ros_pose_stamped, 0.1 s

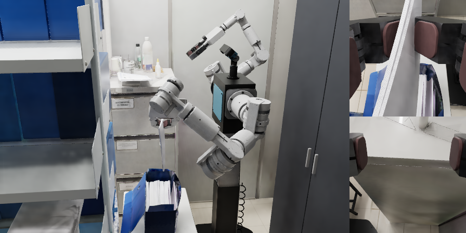R 174 -513 760, 78 1 -63, 1 -100 0, 101. L 427 289 558, 7 -75 -66, -100 -2 -9, 15. Camera 517 1777 1149, -10 -93 -34, -99 10 0
right_pose: {position: {x: 0.1737, y: -0.5129, z: 0.7602}, orientation: {x: -0.903, y: -0.005, z: -0.430, w: 0.004}}
right_gripper: {position: 0.1010}
left_pose: {position: {x: 0.4266, y: 0.2890, z: 0.5579}, orientation: {x: 0.635, y: -0.652, z: 0.324, w: 0.259}}
left_gripper: {position: 0.0146}

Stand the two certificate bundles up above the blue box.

right_pose: {position: {x: 0.1733, y: -0.5102, z: 0.7602}, orientation: {x: -0.903, y: -0.005, z: -0.430, w: 0.004}}
left_pose: {position: {x: 0.4266, y: 0.2942, z: 0.5495}, orientation: {x: 0.637, y: -0.650, z: 0.324, w: 0.258}}
left_gripper: {position: 0.0140}
